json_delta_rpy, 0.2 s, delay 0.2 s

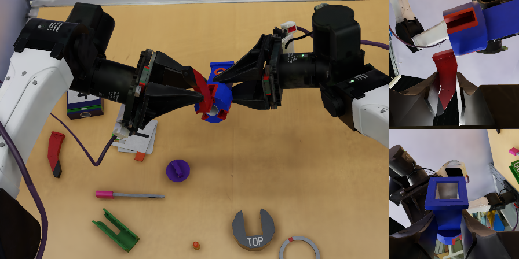R 375 36 235, 9 98 -20, -39 -15 -91, 31. L 323 72 306, -15 -94 -31, 99 -12 -12, 24. Camera 2 -2 854, 43 12 -90, 6 -99 -10

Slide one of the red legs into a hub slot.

{"right": {"grip": 0.19}, "left": {"grip": 0.14}}
